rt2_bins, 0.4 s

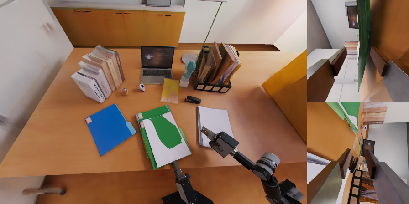R 603 -177 108, 91 35 -24, 22 8 97, 25. L 487 50 38, 100 5 0, 0 0 -100, 42. Base. Camera 483 208 745, 52 -19 -83, -28 -96 4

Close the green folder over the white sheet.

0 128 128 128 128 128 128 170 132 128 127 128 128 128 108 128 128 128
